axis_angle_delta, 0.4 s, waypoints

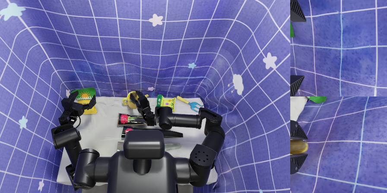R 518 58 186, 83 44 -33, 47 -88 1, 31. L 485 351 263, 93 -24 -26, -25 -97 -1, 108. Camera -101 -5 1235, 50 -1 -87, 0 -100 1

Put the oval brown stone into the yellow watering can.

right position: 0.8 1.3 -0.6; rotation: 0.59 -0.81 -0.02 5.6; gripper: 0.0
